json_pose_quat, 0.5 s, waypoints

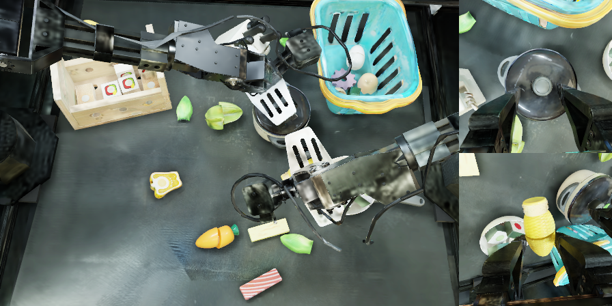R -34 -129 114, 43 -7 -90, 84 40 37, 34. L 110 -74 91, 25 -43 -87, -85 -53 1, 49. Camera -298 15 826, 37 0 -93, 4 -100 2
{"right": {"position": [-0.034, -0.129, 0.114], "rotation": [0.205, 0.540, 0.811, 0.094], "gripper": 0.034}, "left": {"position": [0.110, -0.074, 0.091], "rotation": [0.130, 0.845, -0.469, 0.221], "gripper": 0.049}}

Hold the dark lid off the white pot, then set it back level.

{"right": {"rotation": [0.206, 0.540, 0.811, 0.093], "gripper": 0.000}, "left": {"position": [0.108, -0.079, 0.082], "rotation": [0.130, 0.843, -0.473, 0.220], "gripper": 0.050}}
